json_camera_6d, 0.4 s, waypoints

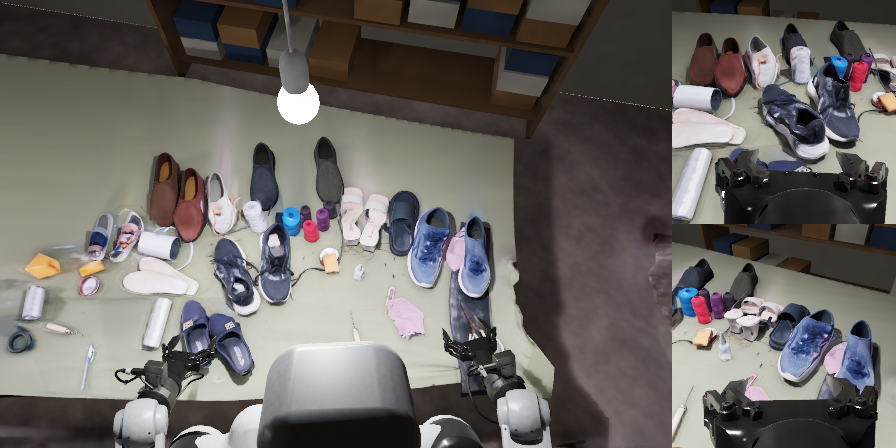R 311 250 1190, -21 -43 88, 96 -28 10, 88. L -354 288 1208, 12 -38 92, 99 10 -9, 86. Camera 1446, -2 -45 -89
{"right": {"position": [0.311, 0.250, 1.190], "rotation": [-0.201, -0.859, -0.472, 0.956, -0.276, 0.095], "gripper": 0.088}, "left": {"position": [-0.354, 0.288, 1.208], "rotation": [0.062, -0.919, -0.388, 0.991, 0.105, -0.089], "gripper": 0.086}}

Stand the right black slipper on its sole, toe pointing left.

{"right": {"position": [0.311, 0.250, 1.190], "rotation": [-0.201, -0.859, -0.472, 0.956, -0.276, 0.095], "gripper": 0.088}, "left": {"position": [-0.322, 0.303, 1.272], "rotation": [-0.190, -0.981, -0.042, 0.982, -0.189, -0.019], "gripper": 0.061}}
